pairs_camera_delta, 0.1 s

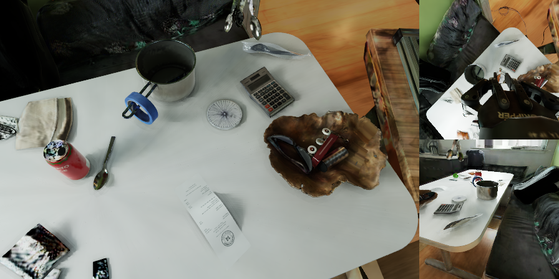R 92 -322 507, -5 20 98, 88 48 -5, 28. Camera 680, -1 -46 -89

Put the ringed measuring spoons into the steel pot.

position x=-45 y=-7 z=+7 rotation rx=+2.1 ry=+0.1 rz=-4.5 grip=-28
